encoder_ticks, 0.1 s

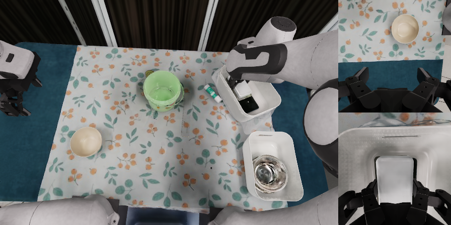R joints -10 18 7 -129 -2 147 -74, 543 -270 78, 0 3 -100, 46 -89 -2, 56. L joints 10 -36 14 -151 10 113 62, 311 401 288, -5 1 -100, -100 1 5, 85. Camera 80 7 838, 37 1 -93, 8 -100 2
1939,2257,2129,582,2030,3722,1207,56,2165,1642,2202,329,2162,3336,2758,85

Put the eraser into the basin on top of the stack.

1949,2294,2114,607,2000,3729,1224,16,2165,1642,2202,329,2162,3336,2758,85
